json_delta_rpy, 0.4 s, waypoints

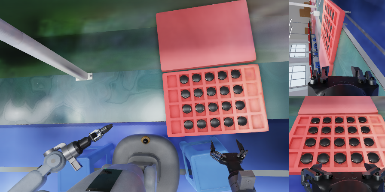R 213 -441 130, 67 5 -74, 8 -100 0, 103. L 263 91 100, 56 -76 -33, -20 26 -94, 57. Camera 298 -200 1008, 13 13 -98, 2 -99 -13

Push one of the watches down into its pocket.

{"right": {"position": {"x": -5.9, "y": 1.2, "z": 10.8}, "rotation": {"roll": 0.0, "pitch": -0.7, "yaw": 0.2}}, "left": {"rotation": {"roll": 0.0, "pitch": -0.1, "yaw": -0.1}}}
